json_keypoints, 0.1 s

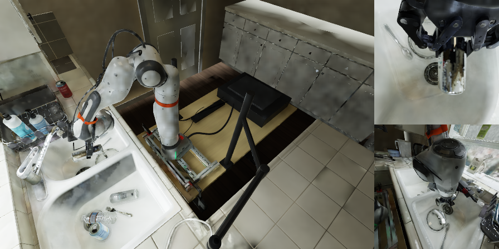R 419 -210 0, 44 3 -90, 22 97 14, 55. Camera 321 574 918, -41 -50 -77, -77 63 0
{"arm": {"points": [365.7, -213.2, 107.4, 410.9, -246.4, -5.2, 427.3, -173.8, 5.0]}}

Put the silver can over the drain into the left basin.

{"arm": {"points": [358.1, -178.9, 161.5, 413.2, -192.3, 49.3, 400.7, -119.2, 59.4]}}
